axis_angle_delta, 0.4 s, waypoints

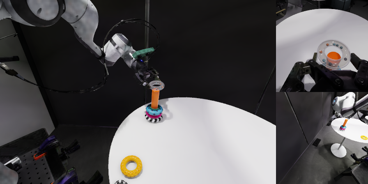R 699 -77 216, 4 -84 -55, -100 -3 -2, 83. Camera 186 -487 528, 60 64 -48, 72 -69 -1

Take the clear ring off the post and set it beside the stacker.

position: -11.2 -1.7 0.7; rotation: 0.15 0.38 0.91 4.2; gripper: 6.2
